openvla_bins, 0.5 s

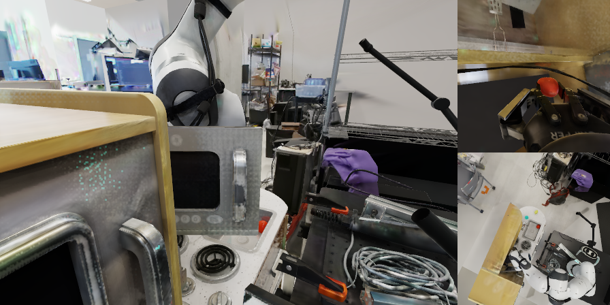R -291 64 439, -91 42 0, 7 15 -99, 42. Camera 537, 0 -95 -30

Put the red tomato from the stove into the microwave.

130 128 128 128 128 128 23
